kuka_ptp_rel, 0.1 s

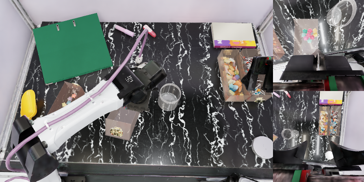R joints -18 76 75 -46 -18 -13, 334 -365 245, 71 10 -70, 6 -100 -7, 87. L joints -50 107 99 -66 -9 -37, 257 16 166, 30 -10 -95, -21 -98 3, 2. Camera 7 1 850, 41 3 -91, 3 -100 -2

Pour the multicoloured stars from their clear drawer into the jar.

L: PTP_REL {A1 0.00, A2 1.14, A3 4.19, A4 -0.10, A5 3.07, A6 -3.05}
L: GRIP(0.0)
